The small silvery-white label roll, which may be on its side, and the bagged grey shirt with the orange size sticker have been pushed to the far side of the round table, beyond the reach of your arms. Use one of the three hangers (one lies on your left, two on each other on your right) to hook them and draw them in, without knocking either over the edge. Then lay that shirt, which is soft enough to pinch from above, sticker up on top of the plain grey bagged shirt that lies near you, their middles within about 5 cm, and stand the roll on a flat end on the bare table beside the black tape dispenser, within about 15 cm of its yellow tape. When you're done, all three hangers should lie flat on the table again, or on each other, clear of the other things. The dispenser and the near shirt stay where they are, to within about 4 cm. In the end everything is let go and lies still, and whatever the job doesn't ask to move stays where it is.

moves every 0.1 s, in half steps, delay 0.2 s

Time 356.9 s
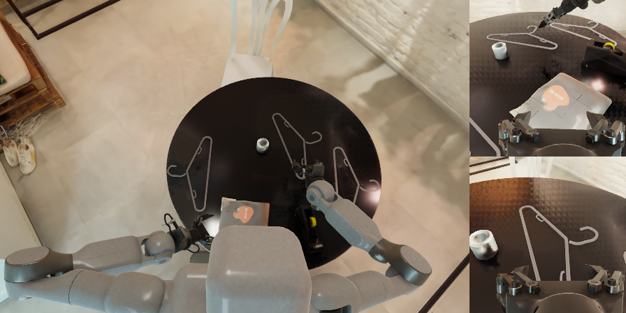C564 R578821400502566575600499499089e626751272 L486805321563564544556502417089e358719268

R419504529499496502500
R417506528497496501500
R445504517
R443500521
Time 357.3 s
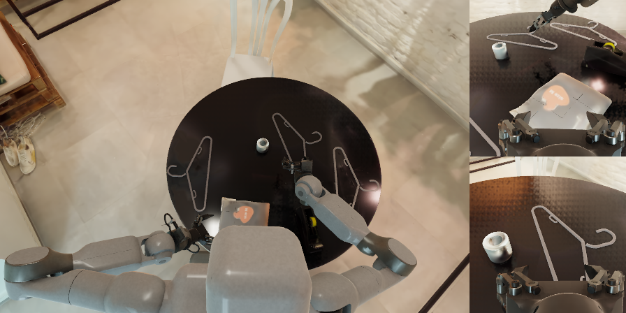C564 R565822404501567574600498500089e620757278 L486805321563564544556502417089e358719268

R439506523497500501500e466514546
R418506526496498503500e456514556
R444500519
R446500518499496502500
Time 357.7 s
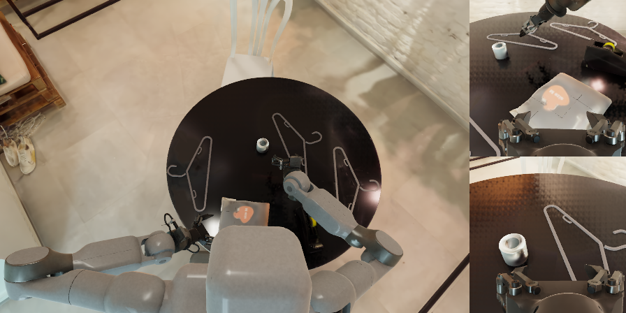C564 R555824408500568573600499501089e613761286 L486805321563564544556502418089e358719268

R448504519
R440502521497498501500
R447502516e470496541
R461502512e483486534
